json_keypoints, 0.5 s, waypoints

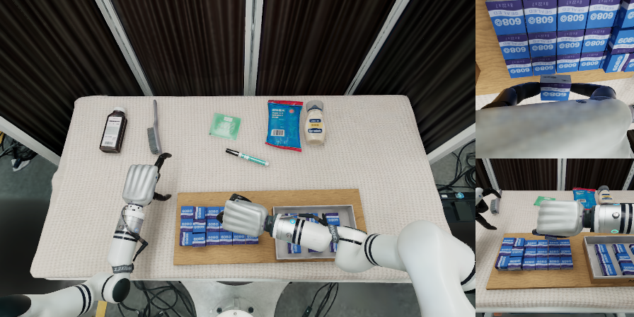R 380 2 83, 36 16 -92, -3 99 15, 33, tips -3 97 119, -14 128 140, -19 78 87, -34 80 74, -52 78 70. L 480 196 90, 41 -56 -72, 85 -4 52, 105, tips 9 67 142, 20 161 140, 24 79 86, 38 78 74, 53 77 64. Camera 198 -2 873, 40 0 -92, 1 -100 0
{"right": {"points": [336.8, -16.7, 193.1, 380.9, -24.0, 78.7, 379.1, 27.9, 86.8], "thumb": [-2.9, 96.5, 119.4], "index": [-14.3, 127.7, 139.8], "middle": [-19.2, 78.4, 86.8], "ring": [-34.3, 79.9, 73.9], "little": [-51.7, 78.1, 69.7]}, "left": {"points": [430.6, 263.2, 176.2, 533.1, 193.0, 122.7, 426.7, 198.5, 57.4], "thumb": [8.7, 66.7, 142.3], "index": [19.8, 161.0, 139.7], "middle": [24.0, 78.6, 86.5], "ring": [37.9, 78.5, 74.2], "little": [53.4, 77.1, 64.0]}}

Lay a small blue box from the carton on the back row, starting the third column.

{"right": {"points": [343.9, 33.3, 179.1, 387.2, 36.8, 66.2, 386.2, 66.8, 70.9], "thumb": [-3.0, 96.5, 119.5], "index": [-14.3, 127.8, 139.8]}}
